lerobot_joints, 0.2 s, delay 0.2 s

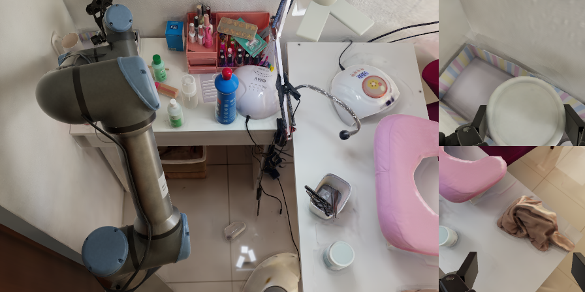R joints -72 -55 -111 -77 81 16, 379 -368 418, 47 -2 -88, -2 -100 1, 88. L joints -30 -126 -98 -14 103 -20, 449 918 78, 8 57 -82, 99 -13 0, 72. Camera 67 -23 1240, 29 30 -91, 72 -70 0
{"right_j1.pos": -72.2, "right_j2.pos": -54.8, "right_j3.pos": -111.1, "right_j4.pos": -77.1, "right_j5.pos": 81.1, "right_j6.pos": 15.7, "right_grip.pos": 100, "left_j1.pos": -30.3, "left_j2.pos": -125.5, "left_j3.pos": -97.8, "left_j4.pos": -14.0, "left_j5.pos": 103.2, "left_j6.pos": -20.2, "left_grip.pos": 82}

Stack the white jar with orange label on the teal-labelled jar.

{"right_j1.pos": -72.2, "right_j2.pos": -54.8, "right_j3.pos": -111.1, "right_j4.pos": -77.1, "right_j5.pos": 81.1, "right_j6.pos": 15.7, "right_grip.pos": 100, "left_j1.pos": -30.4, "left_j2.pos": -122.7, "left_j3.pos": -96.8, "left_j4.pos": -17.9, "left_j5.pos": 103.2, "left_j6.pos": -20.1, "left_grip.pos": 36}
